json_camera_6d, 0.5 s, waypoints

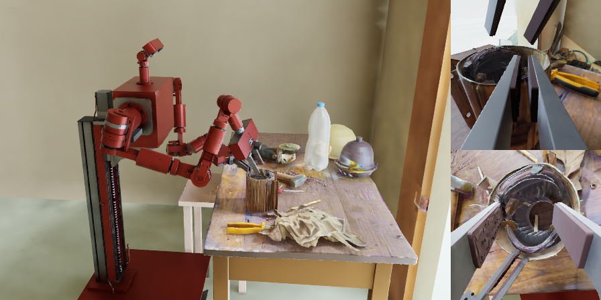R 128 63 1733, 44 78 44, -35 60 -72, 45. L 88 73 1781, 55 41 -73, -83 19 -52, 5. Camera 832, 0 -94 -34
{"right": {"position": [0.128, 0.063, 1.733], "rotation": [0.829, -0.162, -0.535, -0.346, 0.603, -0.719], "gripper": 0.045}, "left": {"position": [0.088, 0.073, 1.781], "rotation": [0.076, -0.891, -0.448, -0.832, 0.191, -0.521], "gripper": 0.005}}

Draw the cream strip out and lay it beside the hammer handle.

{"right": {"position": [0.125, 0.064, 1.748], "rotation": [0.767, -0.038, -0.640, -0.540, 0.500, -0.677], "gripper": 0.050}, "left": {"position": [0.089, 0.073, 1.781], "rotation": [0.078, -0.892, -0.446, -0.831, 0.188, -0.523], "gripper": 0.005}}
